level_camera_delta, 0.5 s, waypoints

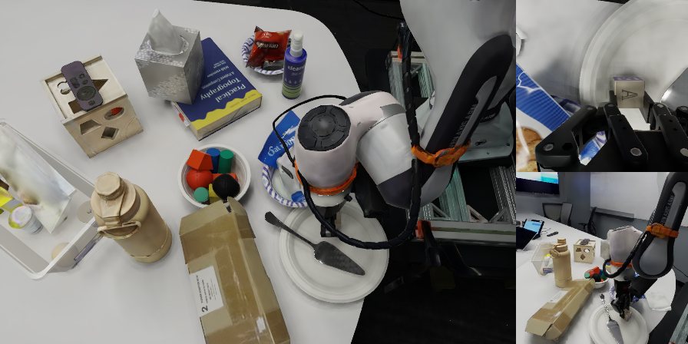R 151 751 278, 18 98 0, -4 1 -100, 31. Camera 776, 0 89 46, 100 -1 0

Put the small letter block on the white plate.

R483500487499502501518
